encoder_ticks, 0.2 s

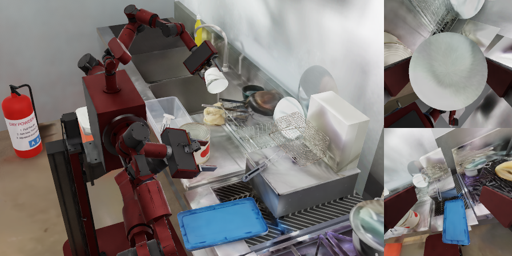R joints 122 13 -20 -139 125 101 84, 192 -476 449, 92 4 -40, -11 -94 -34, 92. L joints -37 50 19 -110 -128 31 -103, 496 136 383, 27 -79 -55, 56 -33 76, 88. Camera -265 -1450 1291, 31 76 -56, 92 -38 0
3441,2201,1816,471,3472,3195,3007,92,1631,2616,2262,797,590,2399,878,88

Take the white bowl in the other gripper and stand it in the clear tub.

3368,2234,1816,499,3455,3120,2994,92,1631,2616,2262,797,590,2399,878,47
